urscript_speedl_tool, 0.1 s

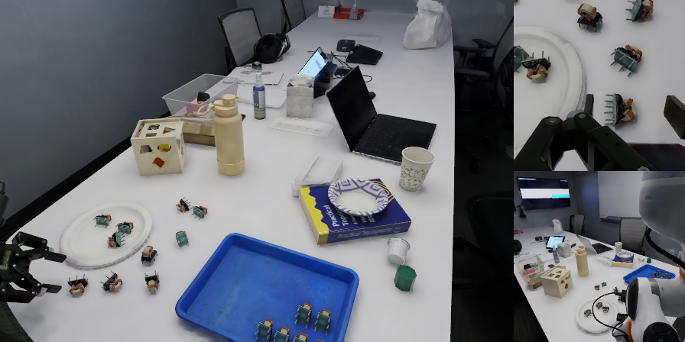R -437 569 473, 66 69 30, 24 19 -95, 69. Camera 641, -2 56 83, 100 4 0

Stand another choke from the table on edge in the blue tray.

speedl(in_tool([-0.053, -0.005, 0.084, 0.00, 0.00, 0.00]), a=5)
rq_move(56)
